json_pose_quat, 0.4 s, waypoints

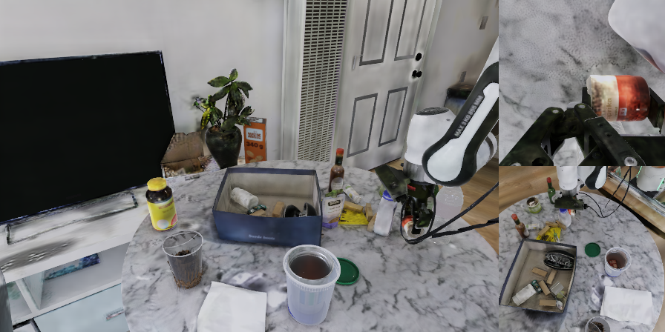R 435 -202 45, -5 -7 -100, 67 -74 2, 54. Camera 262 617 595, 64 -62 -45, -70 -71 -2
{"arm": {"position": [0.435, -0.202, 0.045], "rotation": [0.024, 0.933, 0.356, -0.037], "gripper": 0.054}}

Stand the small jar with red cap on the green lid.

{"arm": {"position": [0.431, -0.179, 0.173], "rotation": [0.016, 0.923, 0.382, -0.040], "gripper": 0.014}}
